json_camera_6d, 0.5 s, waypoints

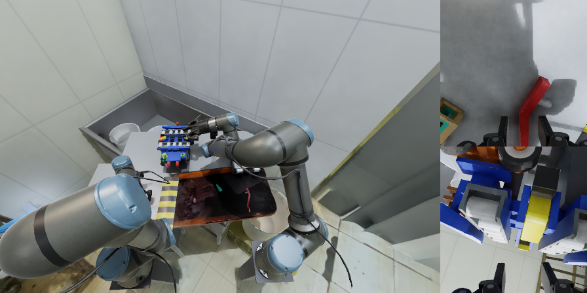R -208 -79 1008, -91 22 35, 5 90 -43, 40. L -411 317 931, 6 80 60, 95 -23 21, 33. Camera 951, 2 -63 -77
{"right": {"position": [-0.208, -0.079, 1.008], "rotation": [0.411, 0.371, 0.833, 0.050, 0.903, -0.427], "gripper": 0.040}, "left": {"position": [-0.411, 0.317, 0.931], "rotation": [-0.308, -0.554, 0.773, 0.949, -0.231, 0.213], "gripper": 0.033}}

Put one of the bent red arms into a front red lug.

{"right": {"position": [-0.208, -0.079, 1.008], "rotation": [0.411, 0.371, 0.833, 0.051, 0.903, -0.427], "gripper": 0.040}, "left": {"position": [-0.411, 0.320, 0.933], "rotation": [-0.307, -0.547, 0.779, 0.949, -0.234, 0.209], "gripper": 0.000}}
